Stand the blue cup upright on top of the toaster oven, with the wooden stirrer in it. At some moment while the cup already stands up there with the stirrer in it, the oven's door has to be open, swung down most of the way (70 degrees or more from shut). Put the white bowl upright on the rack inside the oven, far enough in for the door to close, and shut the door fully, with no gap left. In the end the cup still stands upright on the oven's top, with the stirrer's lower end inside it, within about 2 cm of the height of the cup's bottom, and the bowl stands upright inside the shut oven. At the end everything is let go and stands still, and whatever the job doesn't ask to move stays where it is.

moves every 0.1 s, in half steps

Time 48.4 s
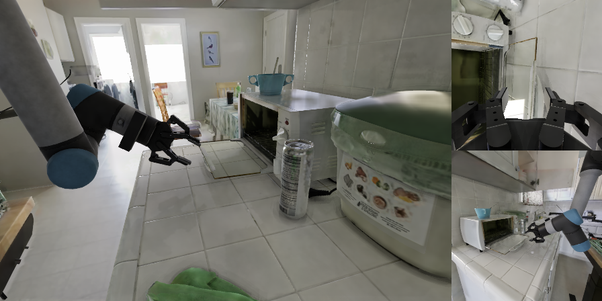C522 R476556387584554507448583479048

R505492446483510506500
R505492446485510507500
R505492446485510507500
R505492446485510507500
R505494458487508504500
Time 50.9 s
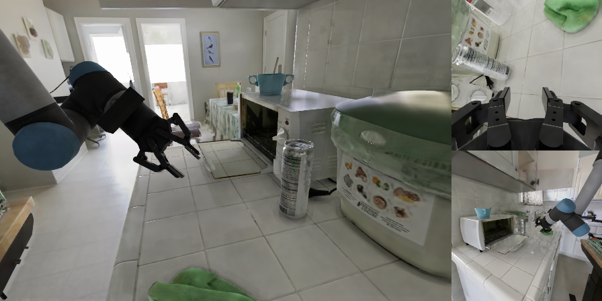C522 R479549354573560468432565466043

R506490448485510507500
R506490448485510507500
R506490448485510507500
R507492459487508504500
R507492459487508504500
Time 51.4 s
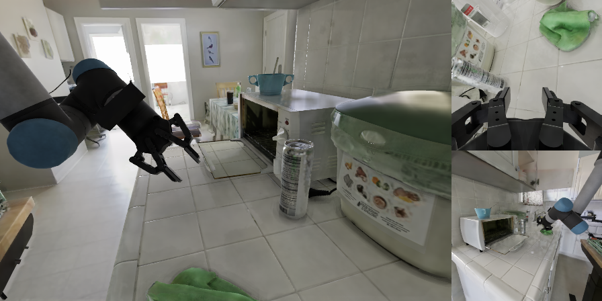C522 R479547346569560460428560465043

R507492459487508504500
R505490455486510506500
R506490450486510506500
R505490449485510507500
R506490448485510507500
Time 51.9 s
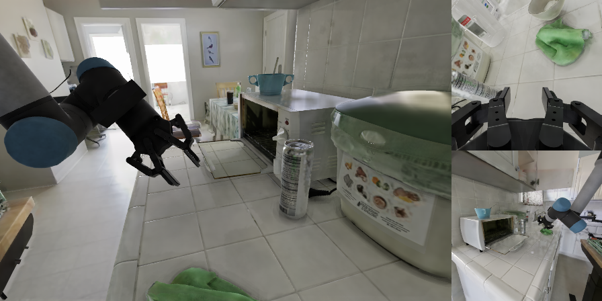C522 R480546340566559453425555464043

R506490448485510507500
R507492459487508504500
R507490459487508504494
R507490459487508504494
R506490453486508506494
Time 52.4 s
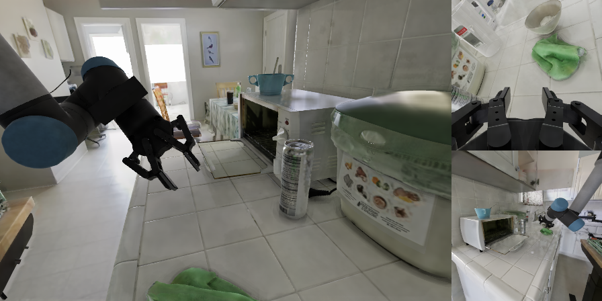C522 R480545334563557447422551464043

R506490450486510506490
R505490449485510507500
R506490448485510507500
R506490448485510507500
R507492459487508504500
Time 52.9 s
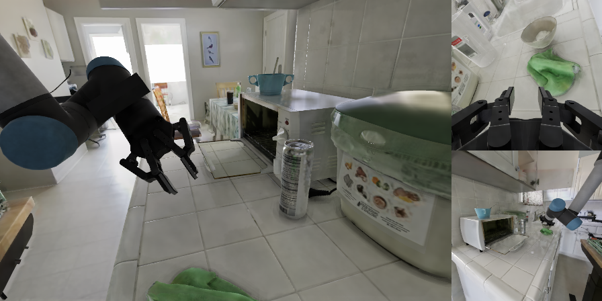C522 R481543327558554439419546464033

R507492459487508504500
R505494458487508504500
R505494455486510506500
R505494452485510507500
R505494449485510507500
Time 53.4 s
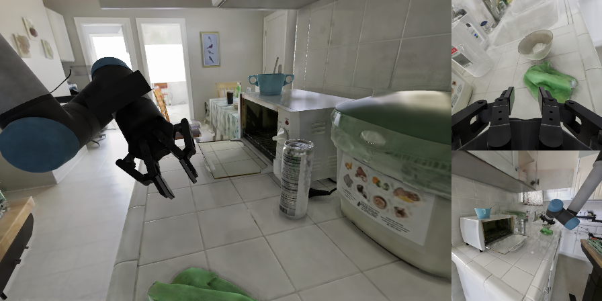C522 R481541320554551433417542464033

R505496449485510507500
R506496450486510509500
R505498458487508507500
R505498460489508506500
R504498465489508506500
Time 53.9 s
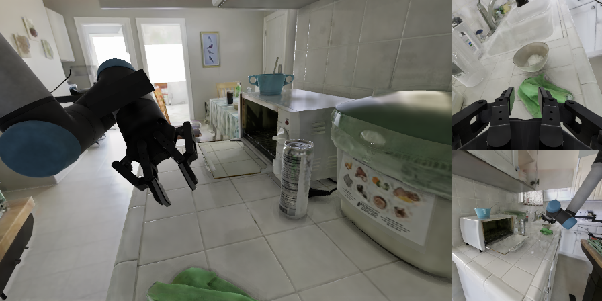C522 R482540314550547427414537465033

R505498466490506504500
R504498467490506504500
R504500470492506506500
R502500472492506506500
R504500473493506504500
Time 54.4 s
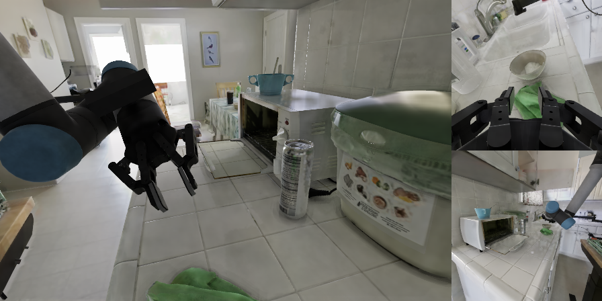C522 R482539310547545424412534466033

R504500476493504504500
R504502479493504504500
R503502480494504503500
R504502482494504503500
R503502483494504503500
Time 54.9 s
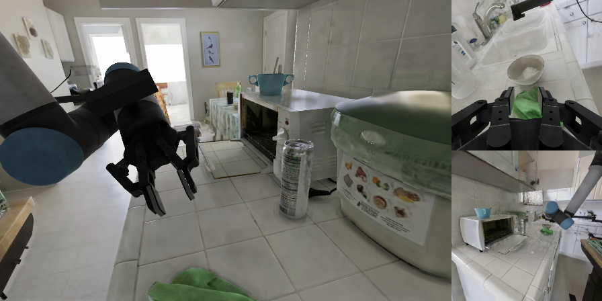C522 R482538307545543422411532467033

R504502484
R503502486
R503502486
R501502487497502503500
R503504489
